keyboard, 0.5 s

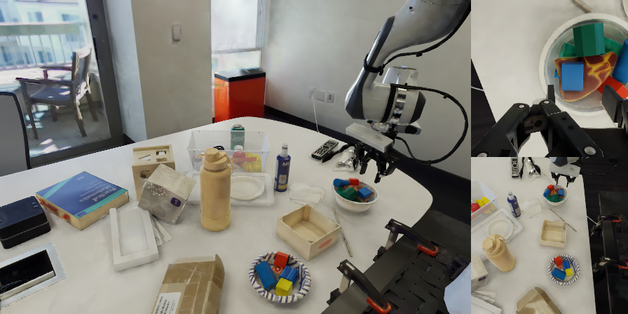R 444 504 834, -2 100 3, -50 -3 87, 53. Camera 639, 1 47 88, 100 -2 0

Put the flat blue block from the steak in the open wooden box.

> x1
